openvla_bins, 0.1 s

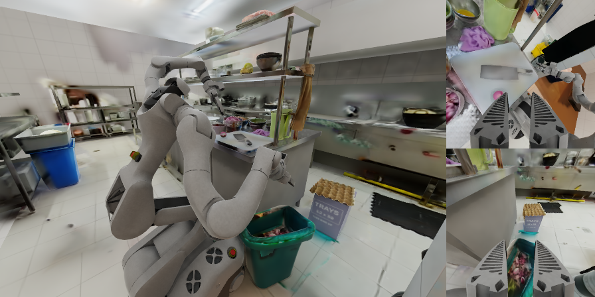R 345 183 877, 52 40 75, 74 24 -63, 77. L -6 -258 1112, 43 89 -11, 2 -13 -99, 63. Camera 352, -1 -94 -34

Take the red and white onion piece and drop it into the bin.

126 125 125 128 128 128 165 128 128 128 128 128 128 135
